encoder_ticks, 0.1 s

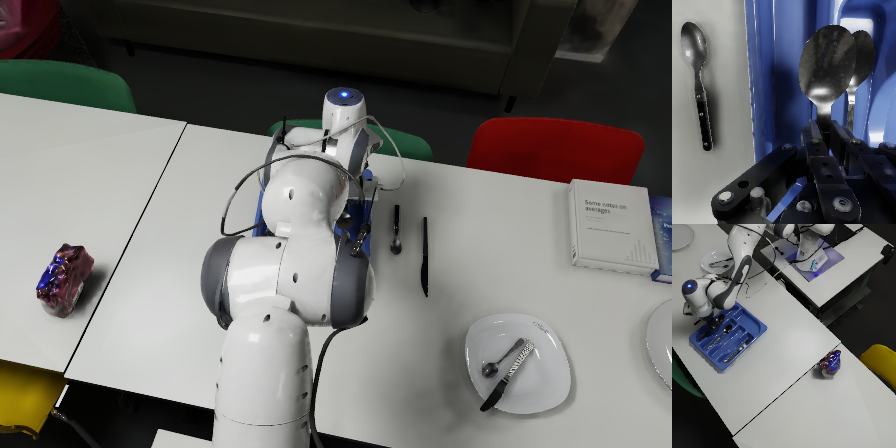R joints 7 49 -4 -78 3 126 -6, 731 45 80, -2 -2 -100, -17 99 -1, 12. Camera 12 -95 1110, 53 12 -84, 22 -98 0
2127,2610,2002,1161,2085,3486,1975,12

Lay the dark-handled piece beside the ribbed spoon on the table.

2084,2561,2005,1079,2096,3527,1914,0
